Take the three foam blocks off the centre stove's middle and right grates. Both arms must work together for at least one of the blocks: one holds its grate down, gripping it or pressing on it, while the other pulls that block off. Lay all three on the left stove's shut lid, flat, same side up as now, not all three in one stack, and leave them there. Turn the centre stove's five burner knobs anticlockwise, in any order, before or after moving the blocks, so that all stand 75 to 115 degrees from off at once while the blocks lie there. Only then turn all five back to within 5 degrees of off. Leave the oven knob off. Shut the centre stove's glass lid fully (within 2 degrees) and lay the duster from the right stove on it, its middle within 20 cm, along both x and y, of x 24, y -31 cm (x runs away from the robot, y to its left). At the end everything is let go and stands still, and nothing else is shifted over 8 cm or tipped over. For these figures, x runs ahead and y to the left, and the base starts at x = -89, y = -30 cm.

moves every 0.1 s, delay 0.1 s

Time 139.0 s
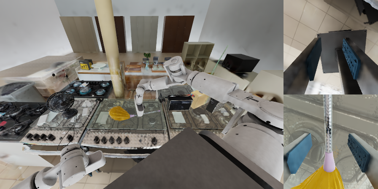C535 R491667407493596526523527406061e552555368 L431672298494600507589502545030e389607246 E467537

R501486497500500500513
R501486497
R502486497
R502486497
R501490498
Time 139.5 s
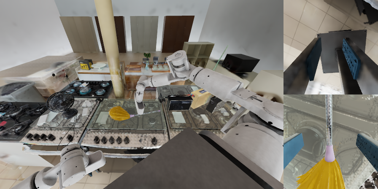C535 R492660405493596526523527407080e554549368 L431672298494600507589502545030e389607246 E467537

R501489498
R501487497
R501486497
R501486497
R501486497
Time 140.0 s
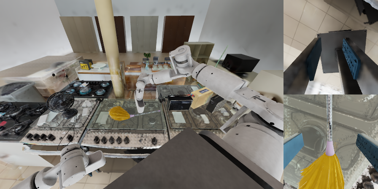C536 R492654404493596526523527407080e556544368 L431672298494600507589502545030e389607246 E467537

R501486497
R501486497
R501490498
R501496499
hold
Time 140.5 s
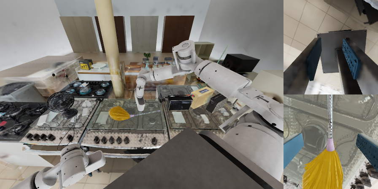C536 R493648402493596526523527407080e557539367 L431672298494600507589502545030e389607246 E467537

hold
hold
hold
hold
hold
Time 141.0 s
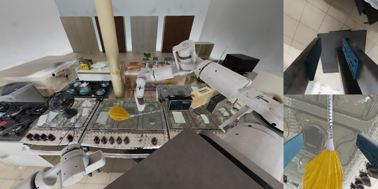C536 R493648402493596526523527407080e558539367 L431672298494600507589502545030e389607246 E467537

hold
hold
hold
hold
hold
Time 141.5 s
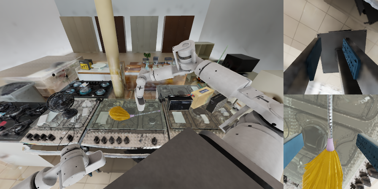C536 R493648402493596526523527407080e558539367 L431672298494600507589502545030e389607246 E467537

hold
hold
